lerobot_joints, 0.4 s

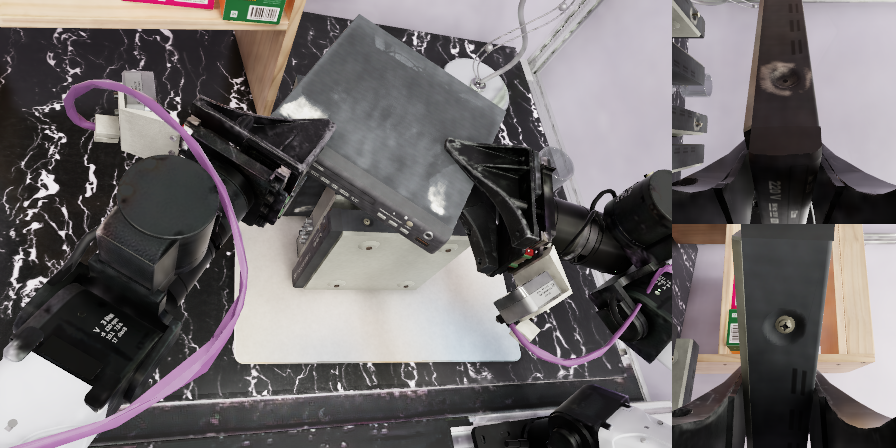R joints 24 55 33 22 -49 -90, 259 -72 314, 29 96 0, 0 0 100, 33. L joints -35 56 36 18 1 -90, 279 66 318, 81 -58 -3, 2 -3 100, 33. Camera 5 202 697, 42 -33 -85, -14 -94 29
{"right_j1.pos": 23.8, "right_j2.pos": 55.5, "right_j3.pos": 33.0, "right_j4.pos": 22.4, "right_j5.pos": -48.6, "right_j6.pos": -89.7, "right_grip.pos": 38, "left_j1.pos": -35.1, "left_j2.pos": 56.1, "left_j3.pos": 36.1, "left_j4.pos": 17.9, "left_j5.pos": 0.7, "left_j6.pos": -89.7, "left_grip.pos": 37}

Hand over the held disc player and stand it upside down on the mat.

{"right_j1.pos": 23.8, "right_j2.pos": 54.7, "right_j3.pos": 34.1, "right_j4.pos": 27.2, "right_j5.pos": -49.7, "right_j6.pos": -90.5, "right_grip.pos": 0, "left_j1.pos": -35.0, "left_j2.pos": 56.8, "left_j3.pos": 35.2, "left_j4.pos": 13.9, "left_j5.pos": 0.8, "left_j6.pos": -88.9, "left_grip.pos": 83}
